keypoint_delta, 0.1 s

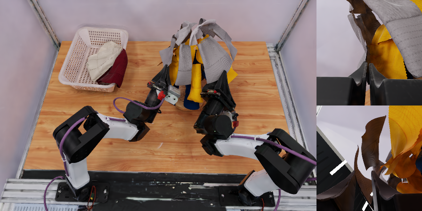R 195 653 484, 51 -16 85, -57 67 47, 24. L 13 681 539, 46 -46 76, 83 53 -18, 3. Camera 962, -2 87 50, 100 2 0

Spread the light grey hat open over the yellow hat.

R500501500503498498498504502 L500500500495498502502503500
